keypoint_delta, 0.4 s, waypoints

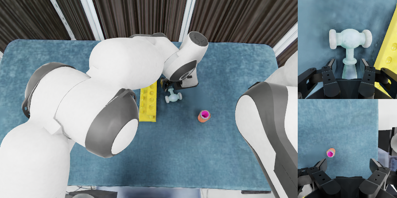R 274 546 166, 0 100 -2, -12 -2 -99, 85. L 93 837 409, -19 98 -5, -95 -19 -26, 50. Camera 859, -1 92 39, 100 1 0

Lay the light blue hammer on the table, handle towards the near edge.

R500500500499500495501500504 L499498500503500501495499498
